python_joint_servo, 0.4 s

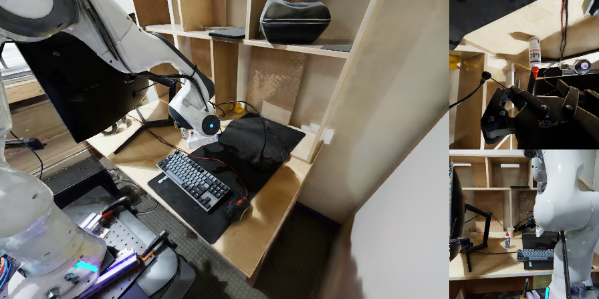R joints 16 25 -22 -126 100 117 -142, 613 126 158, 42 79 -45, -87 49 5, 88. Camera 95 -466 626, 62 44 -65, 58 -82 -1
arm.servo_j([0.280, 0.428, -0.380, -2.193, 1.739, 2.038, -2.475])
arm.gripper.move(0.088)

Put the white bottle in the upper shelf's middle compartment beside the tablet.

arm.servo_j([0.232, 0.514, -0.362, -2.121, 1.761, 1.921, -2.568])
